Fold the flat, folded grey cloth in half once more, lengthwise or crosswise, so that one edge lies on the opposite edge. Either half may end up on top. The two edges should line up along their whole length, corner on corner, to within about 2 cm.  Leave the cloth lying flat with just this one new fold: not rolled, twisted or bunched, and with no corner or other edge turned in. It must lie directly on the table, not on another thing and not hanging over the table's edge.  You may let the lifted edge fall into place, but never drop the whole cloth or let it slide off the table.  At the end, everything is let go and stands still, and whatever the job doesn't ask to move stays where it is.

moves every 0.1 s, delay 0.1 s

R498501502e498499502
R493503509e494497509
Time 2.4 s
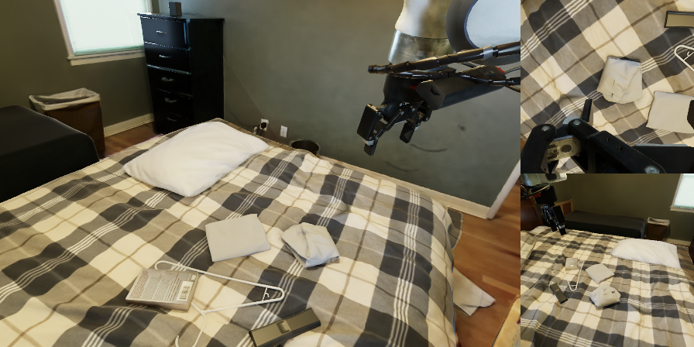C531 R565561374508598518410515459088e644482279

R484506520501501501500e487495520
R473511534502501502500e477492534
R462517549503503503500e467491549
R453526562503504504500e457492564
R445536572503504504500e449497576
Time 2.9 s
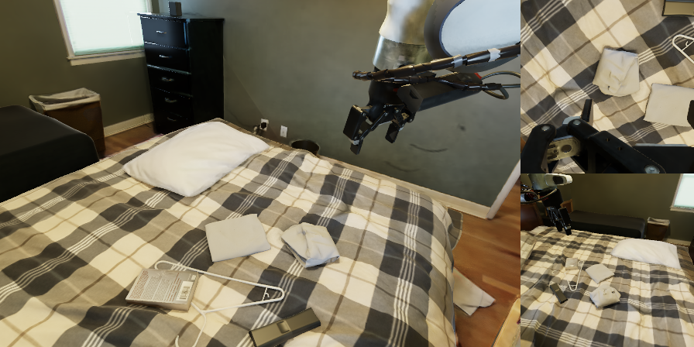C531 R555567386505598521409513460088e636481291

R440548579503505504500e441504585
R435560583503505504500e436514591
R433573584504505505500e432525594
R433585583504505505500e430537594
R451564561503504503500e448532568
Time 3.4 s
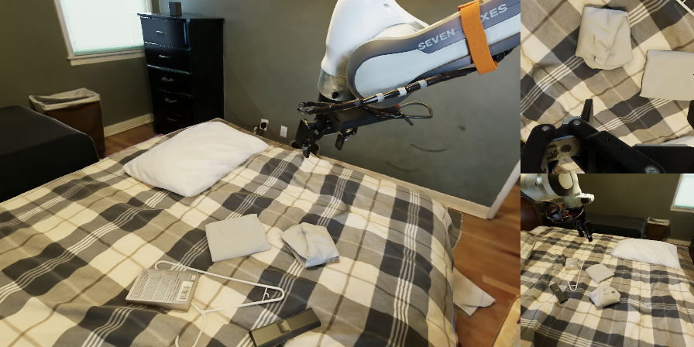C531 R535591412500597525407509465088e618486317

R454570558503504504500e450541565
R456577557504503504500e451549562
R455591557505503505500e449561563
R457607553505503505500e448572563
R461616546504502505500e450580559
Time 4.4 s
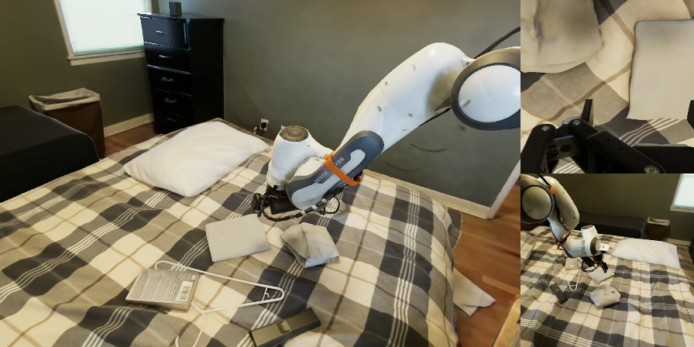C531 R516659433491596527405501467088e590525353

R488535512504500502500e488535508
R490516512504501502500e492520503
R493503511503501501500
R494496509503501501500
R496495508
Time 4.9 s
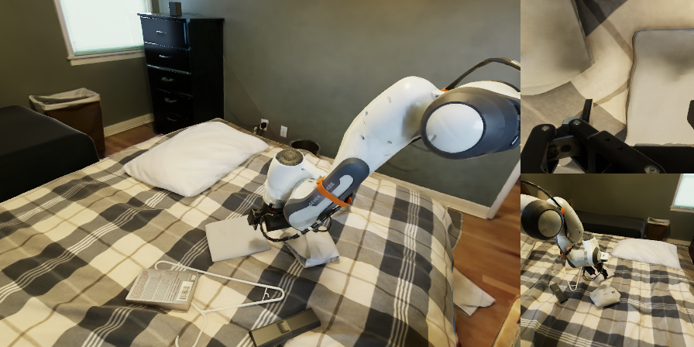C531 R513668435490595528406500467088e587535357

R498496506
R499498505
R499499504
R500499503
hold
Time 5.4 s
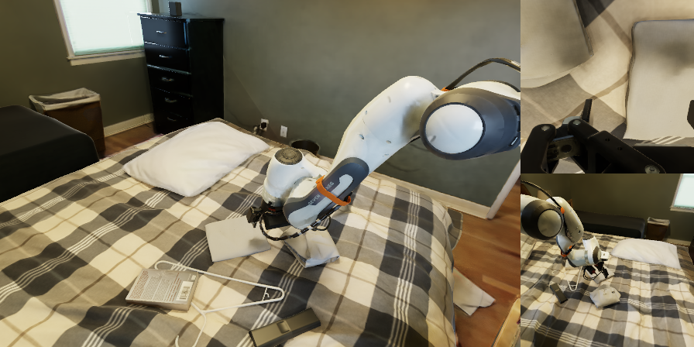C531 R513667436490595530405500468088e586536356

hold
hold
hold
hold
R499504500500499500462
R499506501500498500462
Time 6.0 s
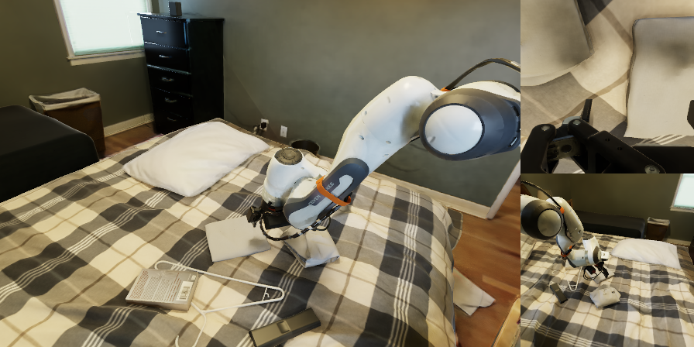C531 R513668436490595530405500468079e586536356

R499506501500498500466
R499507502500497501476
R499508503500496501486
R500506503500497501500
R501507503
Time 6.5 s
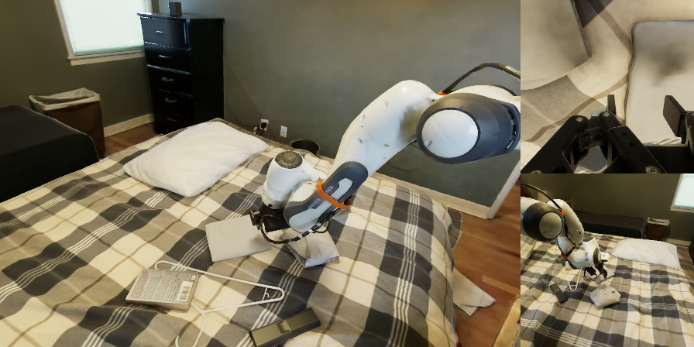C531 R513670436489594531406500466050e586538357

R501508503
R501507503
R500508503
R500508503
R500507503
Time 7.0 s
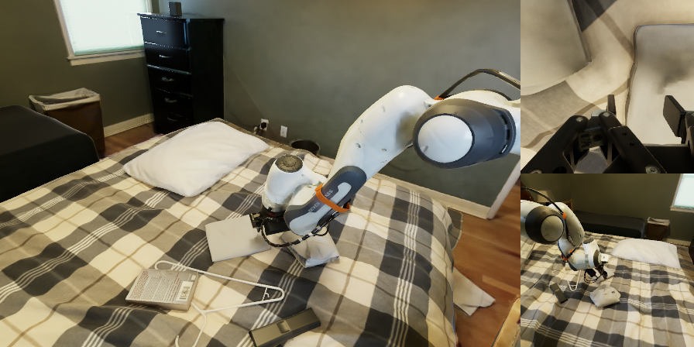C531 R513673436488594531406499466050e585540357

R500508503
R500508503
R500507502
R501508502
R501509502
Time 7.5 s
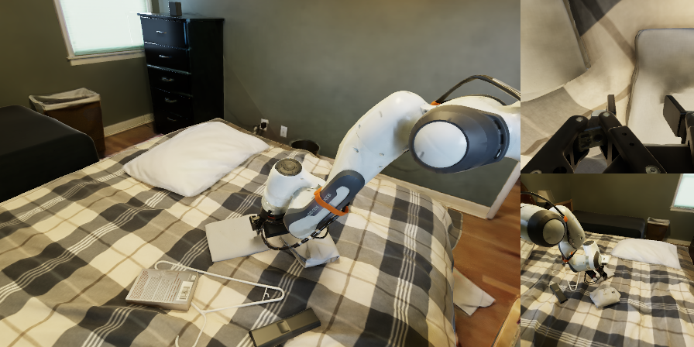C531 R513676436488595530406499466050e585543358

R500508502
R500508502
R500508502
R500507502
R500508502
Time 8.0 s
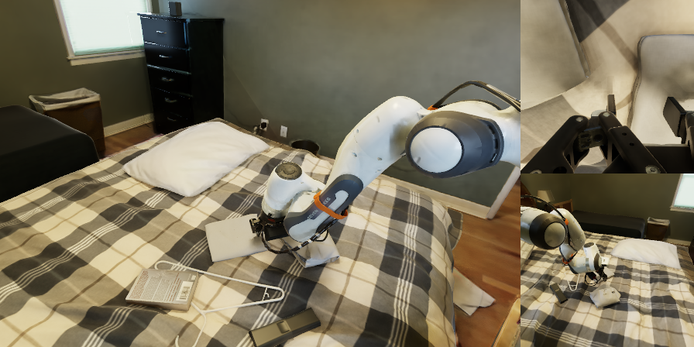C531 R513679437488594530406499466050e585545358

R500500500500500500500
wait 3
R500498500
R500496500
R500496500500500500460
R501497499500500500460
R502497499500500500460
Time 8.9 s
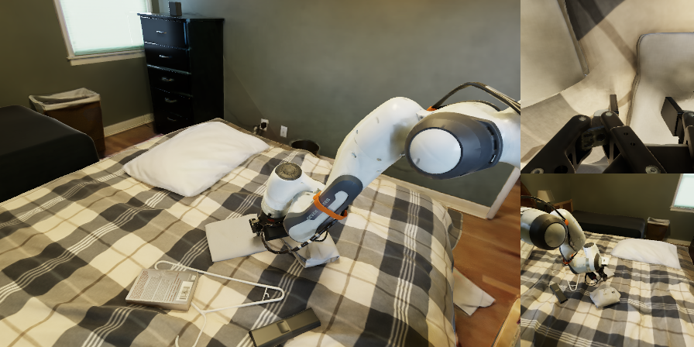C531 R512678437487594531406499465036e585545358

R504498499499501499465
R506499499499501499474
R505499498499501499484
R503499496499501499491
R503499496499501499491
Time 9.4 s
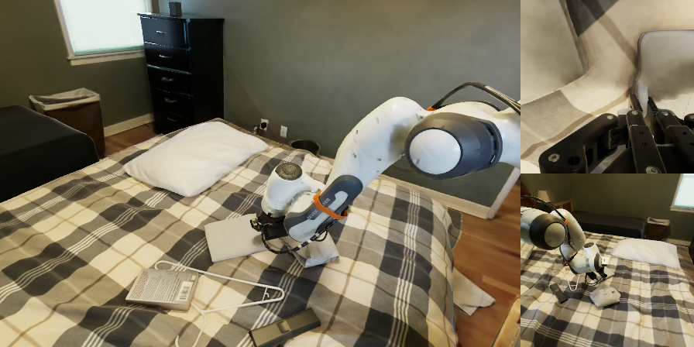C531 R512678437487594531406499466009e585545358

R503499496499500499491
R503499496
R503499496
R503499496
R502499497
R502499498
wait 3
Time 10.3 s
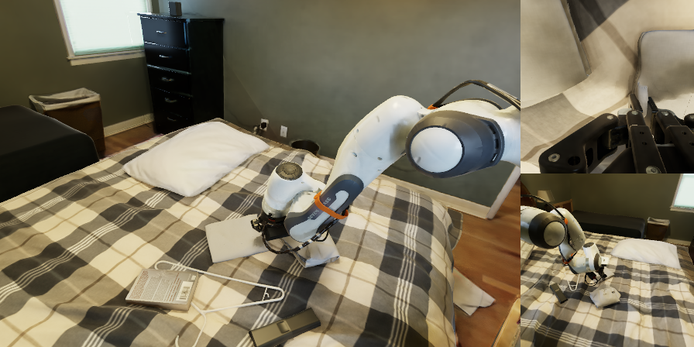C531 R513678436488594531406499466009e585544358

R500493501
R501488502
R503471504
R506456507501499499491
R507443507502498497491
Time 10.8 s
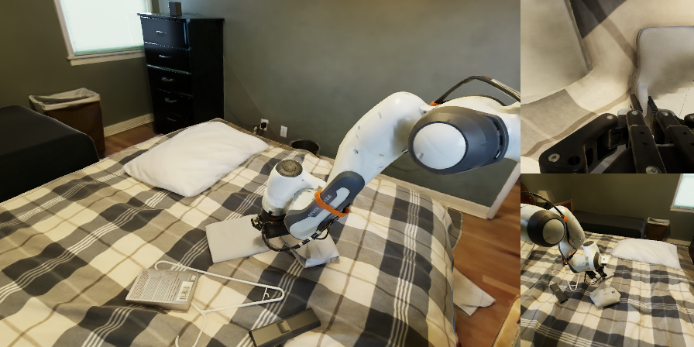C531 R513673437489594531406500466009e585539357

R508434506504497496491
R497437499505497494491
R487442492506496493491
R473461485507495492491
R464477483508495492491
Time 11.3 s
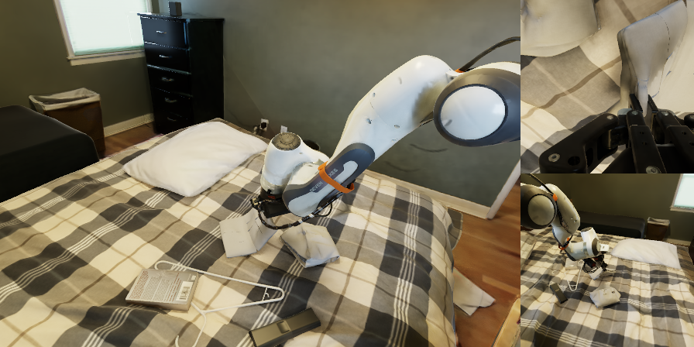C531 R510651434495594535407509464009e585527350

R468491488508496494491
R465502493508497495491
R461507498509498495491
R460509503509498496491
R455516503509497496491
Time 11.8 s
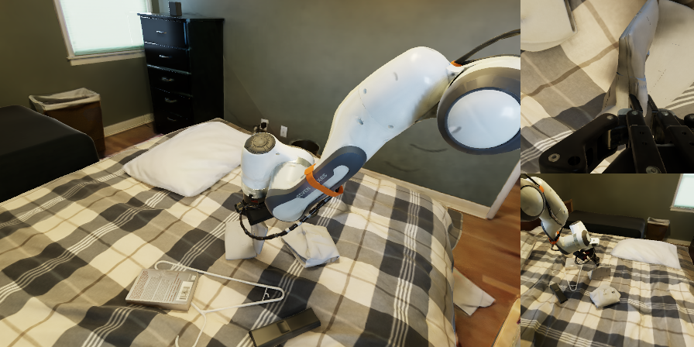C531 R499651425502592539410518461009e578528343

R451521502510497496491
R454522504510497496491
R453526504510497497491
R452529504510497497491
R461524508509498498491
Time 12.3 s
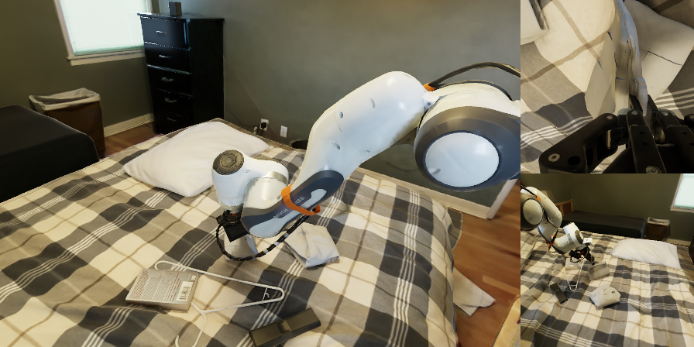C531 R487657420507589544412527460009e570538339

R465524509508498499491
R468524509507498500491
R472520511507498501491
R475516511506498501491
R478511511506499502491
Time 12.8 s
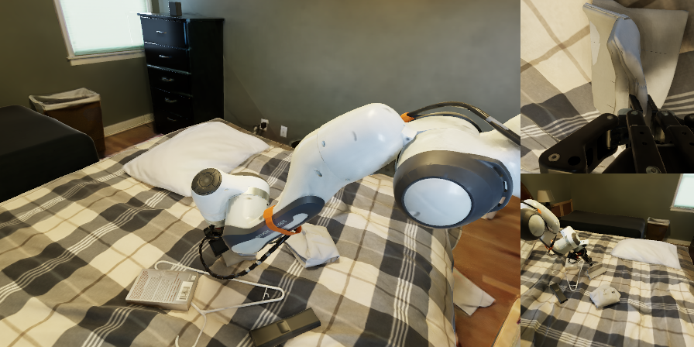C531 R481664418509588547414530460009e566549337

R481507512505499502491
R481504510505499502521
R481502509504499502521
R480499507504499502540
R480496505503499502530
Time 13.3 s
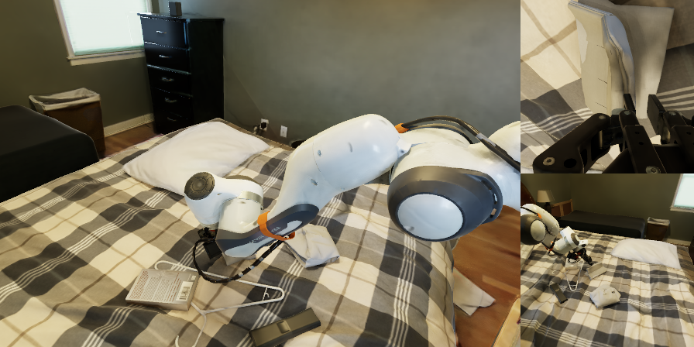C531 R478663418509587549414531460034e565552337

R483491504501499503521
R486487504499499504511
R493472501496500506500
R500457498493500508500
R511444490491500509500
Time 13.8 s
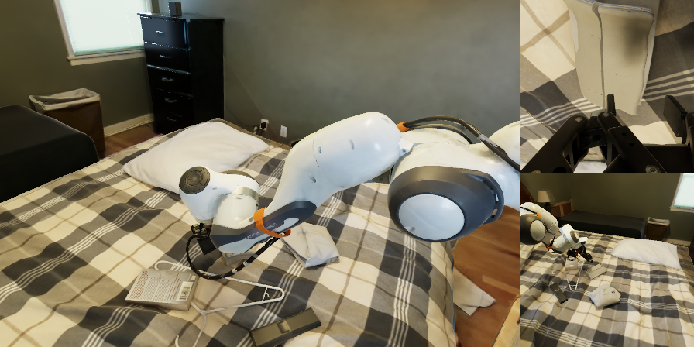C531 R475657418507588547412527462051e567547337

R521437483489499510500
R527442477488498510500
R530450472488497510500
R526466475490497509500
R521478480492497508500
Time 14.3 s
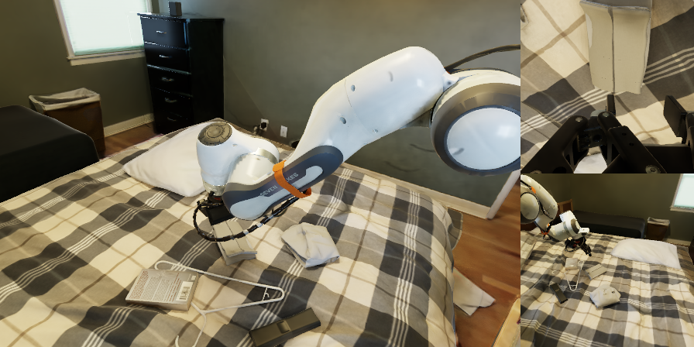C531 R482637413499593536409514461051e575527338

R512489488495497507500
R504496494497497506500
R498499499499497505500
R495500502500497504500
R493499504500497504500
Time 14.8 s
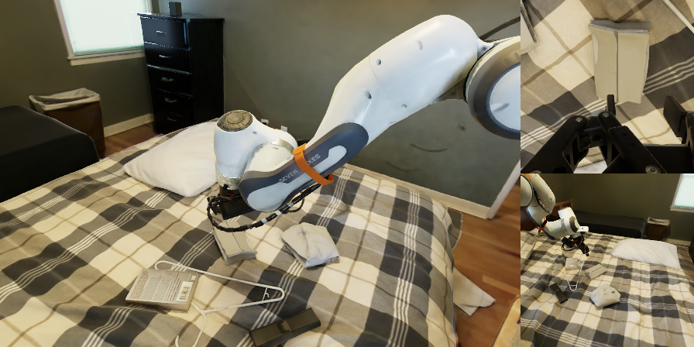C531 R487635408497595531409510460051e580518338

R492498506500498505500
R493498506500498504500
R496499505
R498500503
R498501500
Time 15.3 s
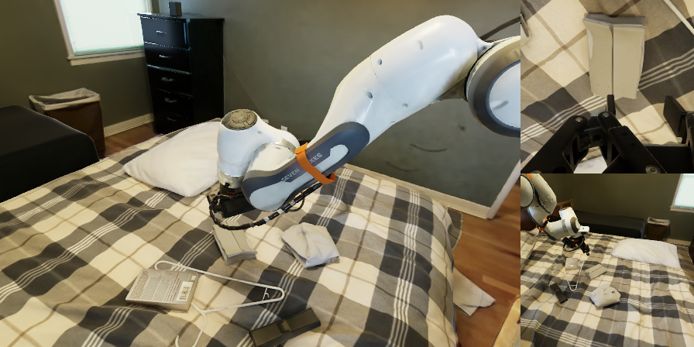C531 R485634410492595531409507458051e581518338

R498501499
R499501499
hold
hold
hold
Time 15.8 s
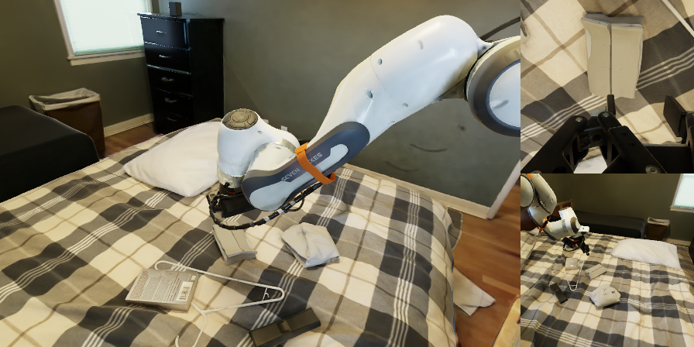C531 R485634409492595531409506458051e581518338

hold
hold
hold
hold
hold
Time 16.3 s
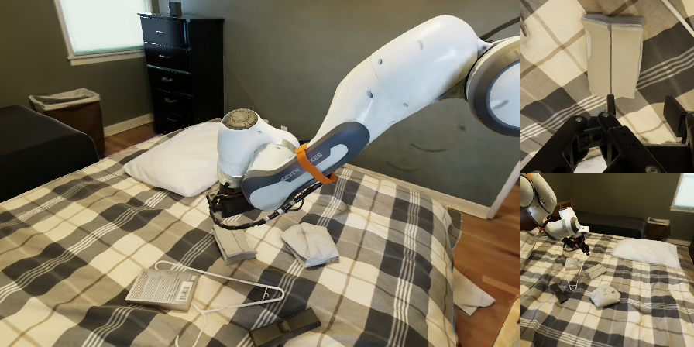C531 R485634409492595531409506458051e581518338

hold
hold
hold
hold
hold
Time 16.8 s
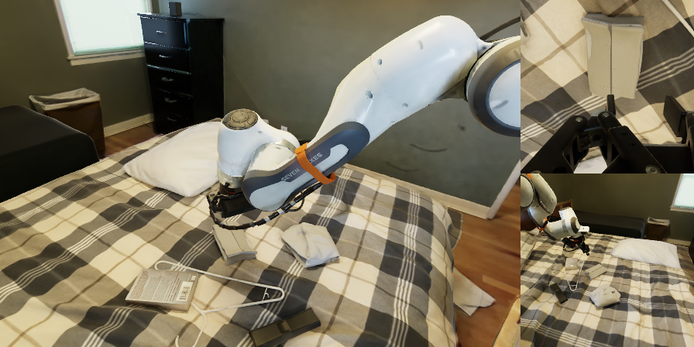C531 R485634409492595531409506458051e581518338

hold
hold
hold
hold
hold
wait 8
done
